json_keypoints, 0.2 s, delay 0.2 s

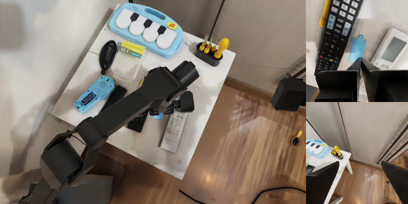R 352 -318 300, 78 -3 -63, -3 -100 1, 86. L 326 -10 40, 2 -1 -100, 15 -99 1, 0. Camera 154 0 762, 26 2 -96, 8 -100 0
{"right": {"points": [258.7, -314.5, 374.6, 353.8, -264.7, 299.2, 350.8, -370.6, 299.9]}, "left": {"points": [324.4, -8.4, 159.7, 327.7, -19.5, 39.8, 324.7, 0.2, 39.6]}}

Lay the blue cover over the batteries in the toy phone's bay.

{"left": {"points": [321.9, -8.6, 159.2, 324.0, -18.5, 39.2, 320.8, 1.3, 39.2]}}
